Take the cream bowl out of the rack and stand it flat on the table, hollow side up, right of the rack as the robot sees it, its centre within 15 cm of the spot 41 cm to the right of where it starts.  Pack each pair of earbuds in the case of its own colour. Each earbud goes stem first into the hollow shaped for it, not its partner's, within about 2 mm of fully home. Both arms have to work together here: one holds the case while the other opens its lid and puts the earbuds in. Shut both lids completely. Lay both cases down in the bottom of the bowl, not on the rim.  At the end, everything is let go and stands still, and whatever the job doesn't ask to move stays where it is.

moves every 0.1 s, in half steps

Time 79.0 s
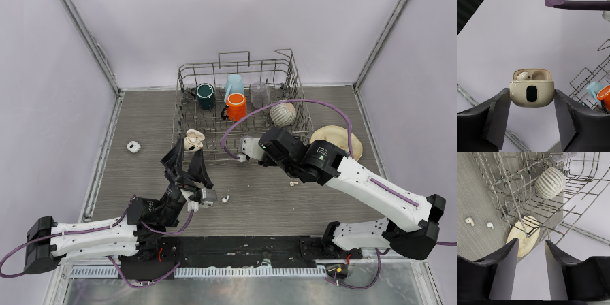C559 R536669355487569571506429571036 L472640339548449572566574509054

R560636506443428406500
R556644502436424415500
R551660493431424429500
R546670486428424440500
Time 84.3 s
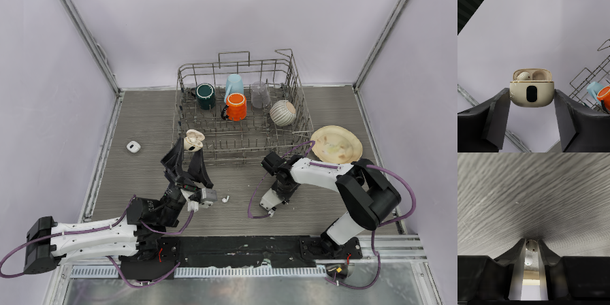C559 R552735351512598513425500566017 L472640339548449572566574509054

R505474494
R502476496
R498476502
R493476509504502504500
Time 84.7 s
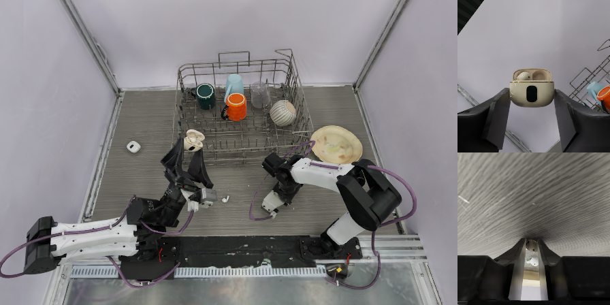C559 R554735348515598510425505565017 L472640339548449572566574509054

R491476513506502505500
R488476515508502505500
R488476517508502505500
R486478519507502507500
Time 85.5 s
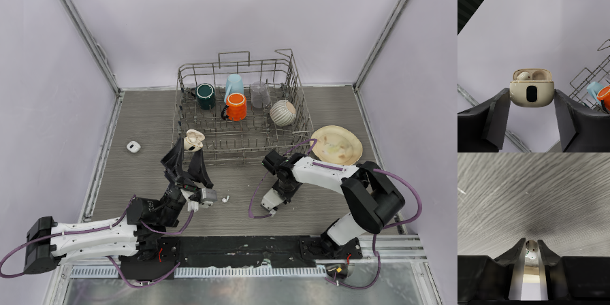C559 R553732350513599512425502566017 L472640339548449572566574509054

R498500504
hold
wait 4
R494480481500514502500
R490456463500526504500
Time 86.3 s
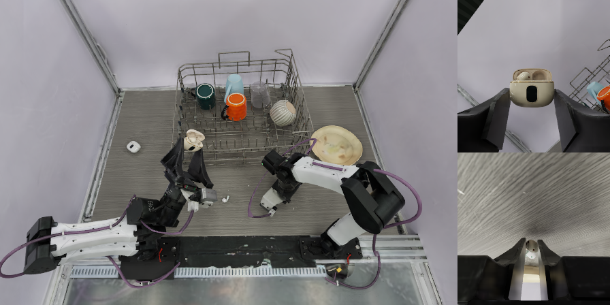C559 R552731349512599512426501568017 L472640339548449572566574509054

R488452424498552504500
R493454393496574504500
R505482368492590499500
R516504357490600495500
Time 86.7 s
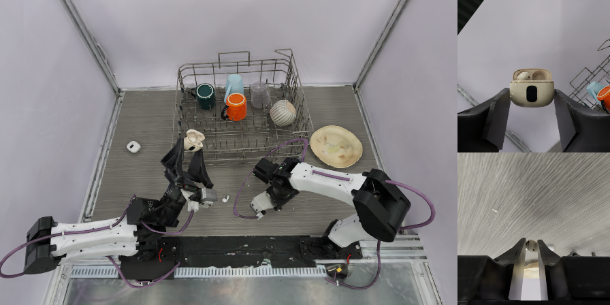C559 R547725337512599510447498585017 L472640339548449572566574509054

R525526374493594493500
R531542389495586491500
R538552419495566491500
R529552447497546494500
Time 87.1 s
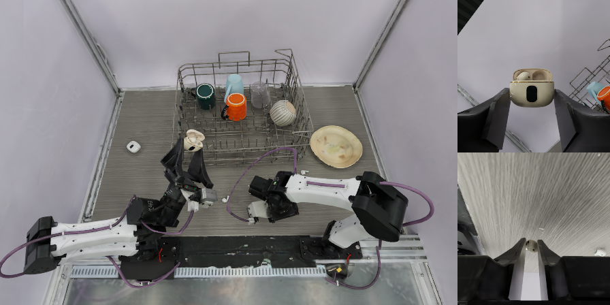C559 R549728323516599504476500597017 L472640339548449572566574509054

R519544472498528496500
R512538483498516498500
R509526487498508498500
R509520489
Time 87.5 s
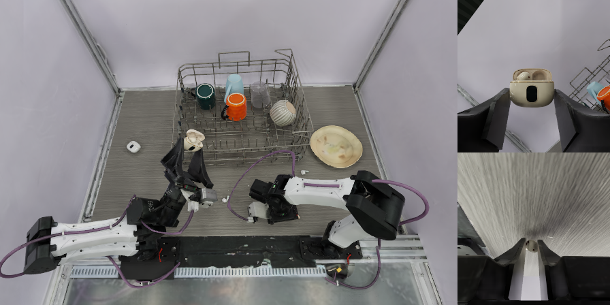C559 R550733321516599503488499599017 L472640339548449572566574509054

R511516489
R513514489496502496500
R515514487494502495514
R517514488495502493506
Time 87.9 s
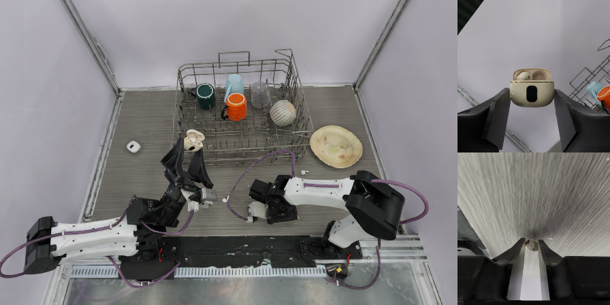C559 R550733320516599503489499599023 L472640339548449572566574509054

R515512489494500495500
R509508493496500498495
R502502498
hold
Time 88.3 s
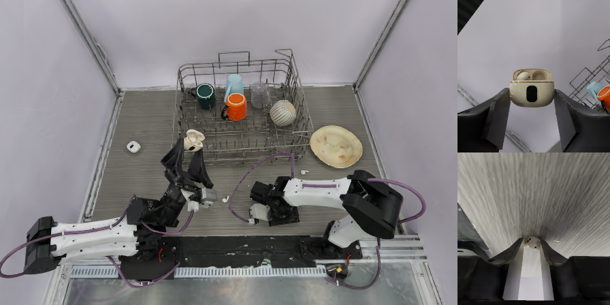C559 R551735319518598501489501599023 L472640339548449572566574509054

hold
R500498502500500500514
R500498502500500500513
R500488502502500500514
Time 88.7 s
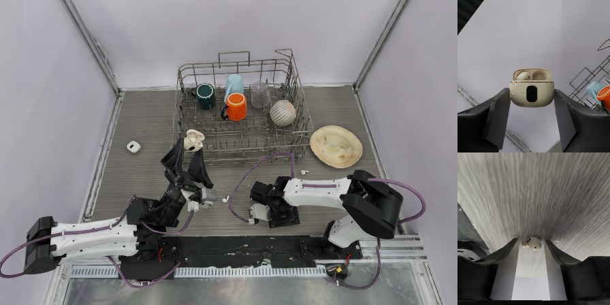C559 R551735319518598501489501599036 L472641339548449572566574509054

R498478502502500500505
R496454502502502500500
R496432502502506500500
R496418504502528502500
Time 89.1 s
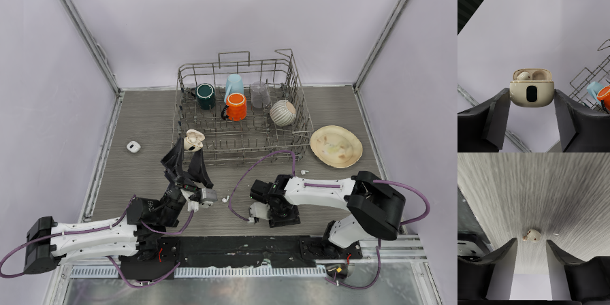C559 R550730319517599501490501599039 L472641339548449572566574509054

R502416502504550502500
R514440497500578502500
R522460496500598502500
R521482494500614502505
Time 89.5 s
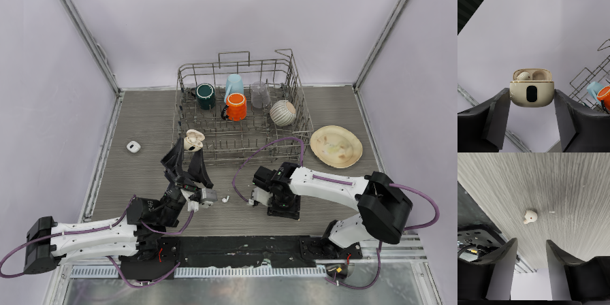C559 R551724320515599497517500598039 L472641339548449572566574509054

R513494495502620502505
R502504500504620504505
R498512504504616504500
R493520505502606504500
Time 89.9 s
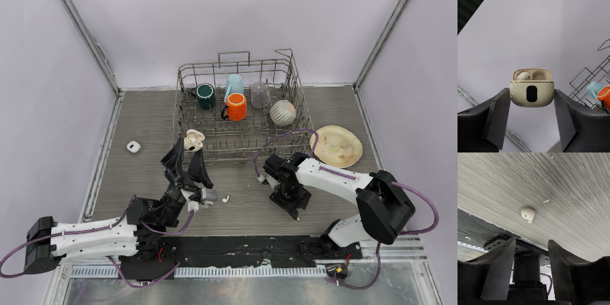C559 R553724321509599490572500569045 L472641339548449572566574509054

R493530505502596502500
R492530503500572502500
R492528503500554500500
R491518505502532502500
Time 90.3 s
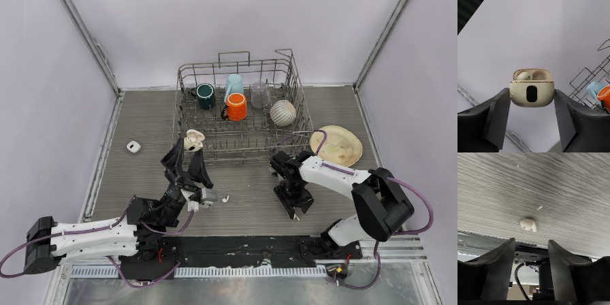C559 R553728321505599487591500541045 L472641339548449572566574509054

R493510505502520502500
R496506504502512500500
R498504502502508500500
R500502502500506500500
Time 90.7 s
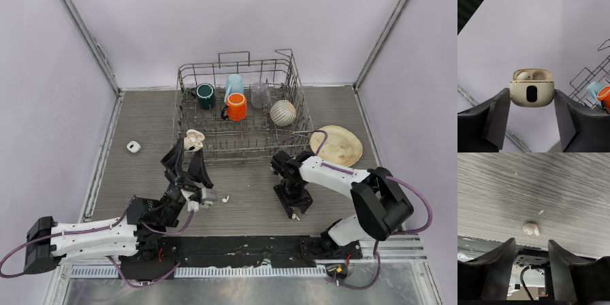C559 R552729321504599488593501536045 L472641339548449572566574509054

hold
hold
hold
hold
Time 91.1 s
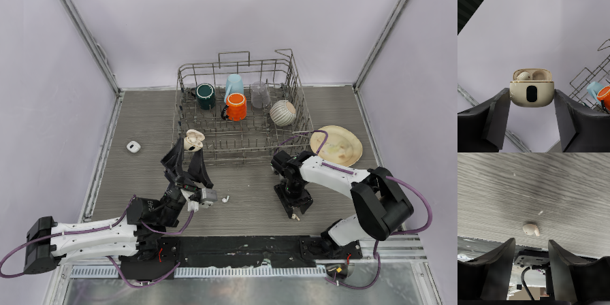C559 R552729321504599488594501535045 L472641339548449572566574509054

hold
R498512504500506500500
R493524509500510500500
R495528508500508500500
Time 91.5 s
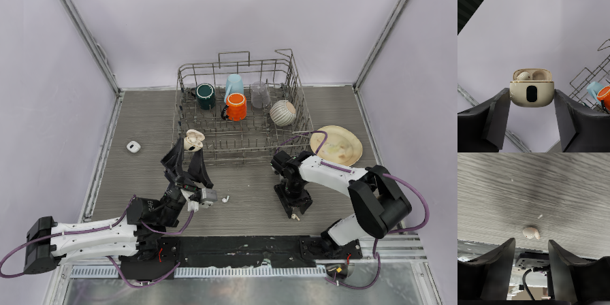C559 R552731322504599487595500532045 L472641339548449572566574509054

R495526506
R495516506
R495508506
R496504504
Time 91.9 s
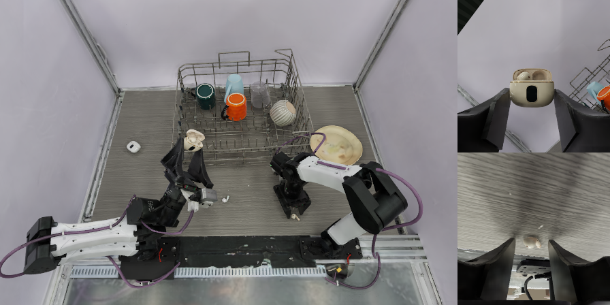C559 R551734322503599487595501530045 L472641339548449572566574509054

R498500502
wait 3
R500504496
R500508496
R500510496
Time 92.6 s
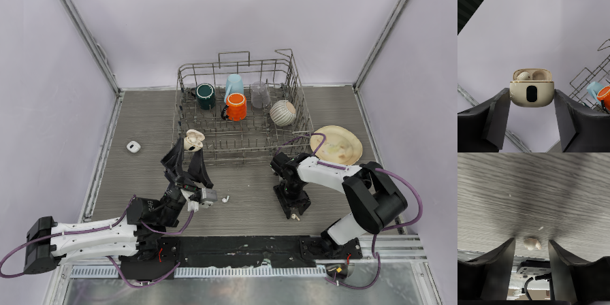C559 R552734322503599487595501530045 L472641339548449572566574509054

R500510498
R498506500
R498504500
R498504500500500500495
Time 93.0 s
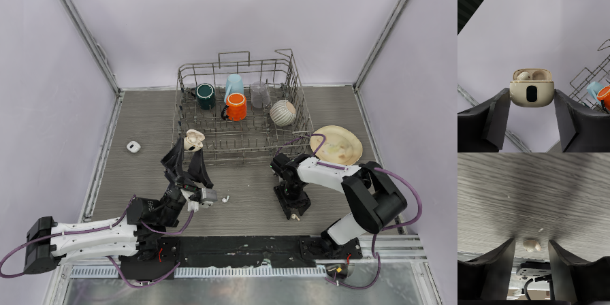C559 R552735322503599487595501530045 L472641339548449572566574509054

R498504502502500500495
R498504500
R496504500
R496504500
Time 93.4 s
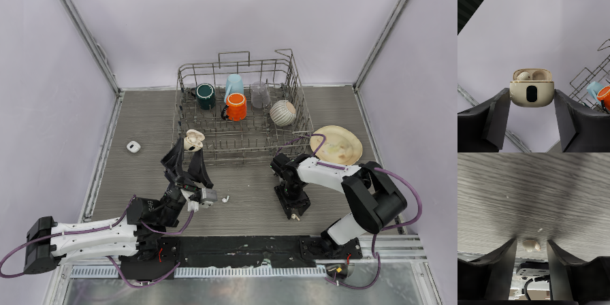C559 R552735322504599487595500530041 L472641339548449572566574509054

R498504502
R498504502500500500487
R498504500500500500487
R498502500500500500491
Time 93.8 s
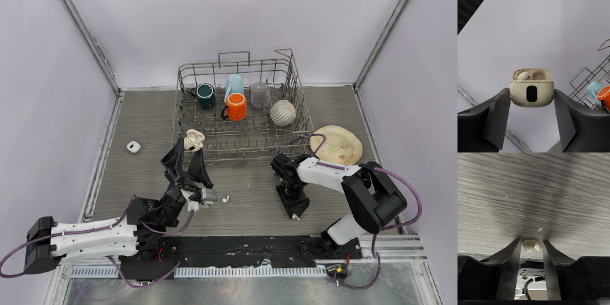C559 R552735322504599487596500529030 L472641339548449572566574509054

hold
hold
hold
R498502500500500500487
R498502500500500500487
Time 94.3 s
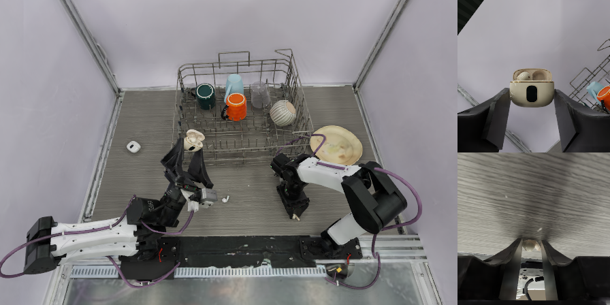C559 R552735322504599487596500529024 L472641339548449572566574509054

R498502500500498500490
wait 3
R498502500500498502505
hold
R498494502
R498486502
R498480502
R496476504
R496476504
R496476504
R496476504
R496476504
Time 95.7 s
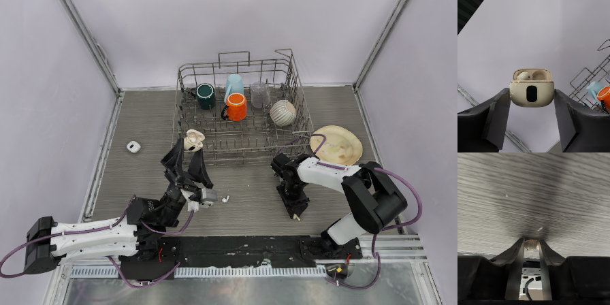C559 R552735321503599487596500529021 L472641339548449572566574509054

R497478506
R499482506
R502490502
R504496498
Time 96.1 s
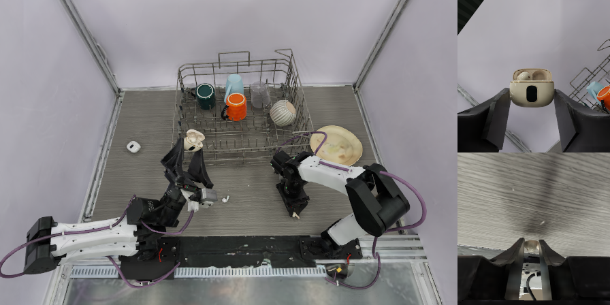C559 R551732322502599488596501529021 L472641339548449572566574509054

R504500498
hold
hold
hold
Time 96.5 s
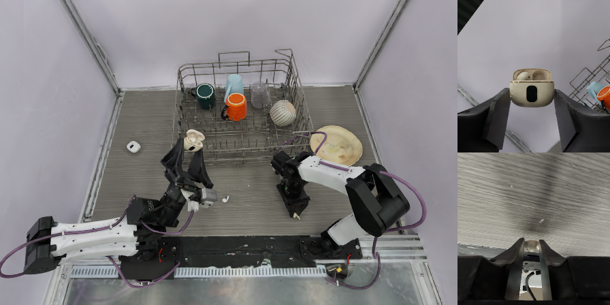C559 R551732322503599487596501530021 L472641339548449572566574509054

hold
R472472501508500499500
R444444500514500499500
R410412495524504500500 L498498502
R395394487530512503500 L496496502
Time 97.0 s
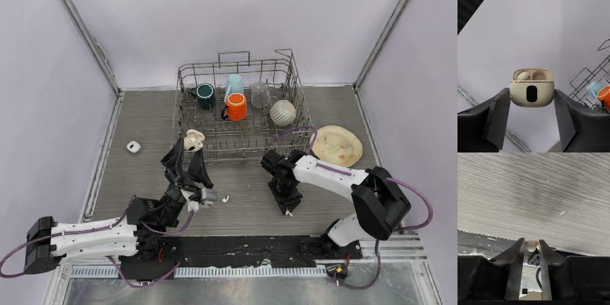C559 R541723322500600495594501535021 L472641339548449572566575509054

R396382477536524506500 L485480511500502496490
R402376474537534510500 L476466520499506494490
R417366488542546518500 L499436534495516485490
R427356505548554527500 L534406538492528479490
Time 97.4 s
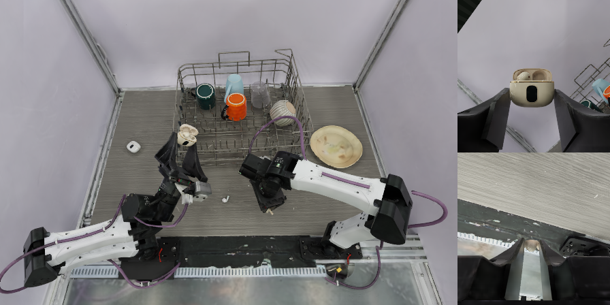C559 R522702318490598515595505530021 L468636343545448572568573510054

R454350538551564535500 L591394539488538475490
R473348564554570540500 L636418544484544478490
R506354595554576540500 L658450544482542482490
R529360615556576538500 L657458542482538478490
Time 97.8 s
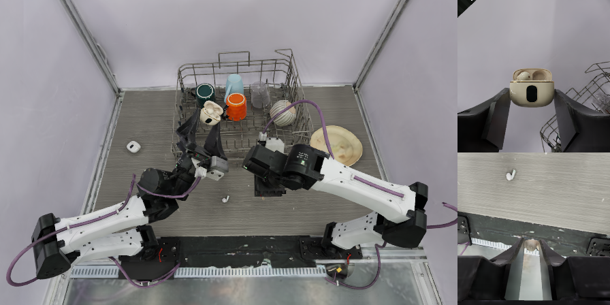C559 R517681323479590538598519509021 L484627350552450569573569495054

R559374631555576532500 L647458533487534473490
R580382641556578526500 L638450524489532465490
R605392637555576518500 L637450514494530459490
R618396630553574511500 L640460510494528459490
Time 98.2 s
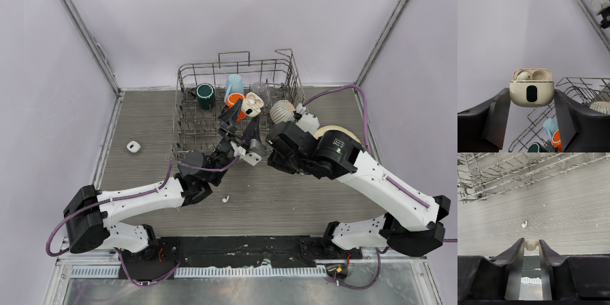C559 R529662342486573567591535480021 L513629359560455566574564477054

R635404618550572505500 L640478506494528461490
R644406609550572501500 L639490502494526463490
R656412592549572495500 L633498497494526463490
R661416581547570489500 L631502493494524463490
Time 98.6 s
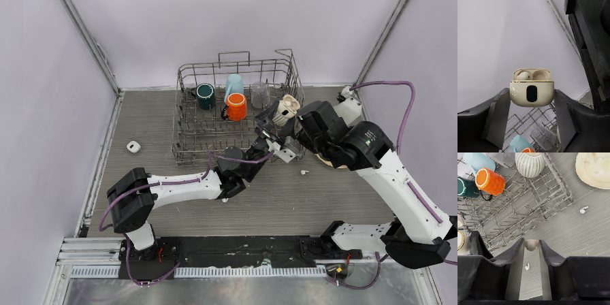C559 R551651356513559580580541457021 L536636362563453562575556466054

R665422561542568484500 L628514487492524463490
R666426549538566482500 L626520483492524463490
R651438533532560479500 L621532478492524463490
R638450522528556479500 L617538476492522463490
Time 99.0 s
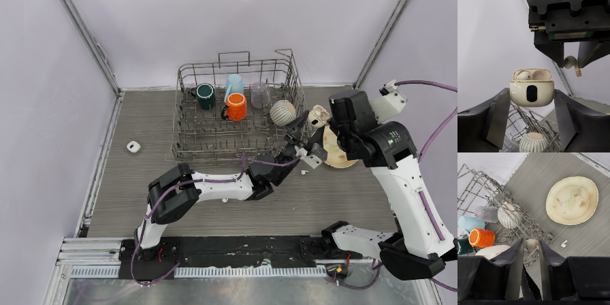C559 R575643360542546578567542439021 L558647361565451558576548455054

R605468519522542480500 L611540475492522461490
R579486516516534483500 L605538474492520459490
R544494521511522489500 L589516479494518459490
R524496523509514493500 L572494485496516459490
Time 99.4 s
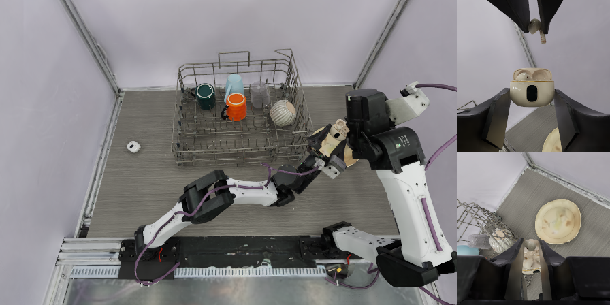C559 R586641360555540574561541432021 L575659359565447554576539447054

R514494522509510495500 L543464492498512464490
R512498519507508495500 L522444498499510466490
R510498519506508497500 L506444497499506474490
R510500519506510497500 L501454494500506480490
